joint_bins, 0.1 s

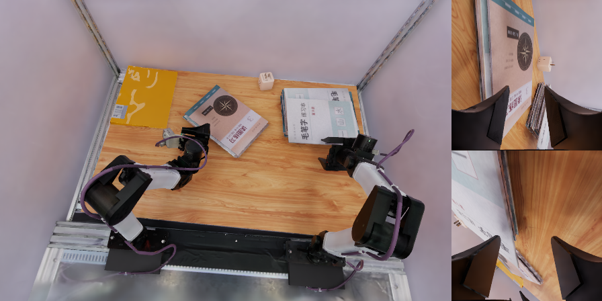R joints -18 92 46 -7 -13 76, 376 -354 70, 62 2 -78, -78 -1 -62, 72. L joints -35 99 35 43 -37 -89, 400 115 107, 95 7 -31, 32 -22 92, 44. Camera -42 17 921, 41 1 -91, 7 -100 2

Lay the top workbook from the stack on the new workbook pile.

128 138 122 159 125 132 187 131 132 135 127 139 127 156
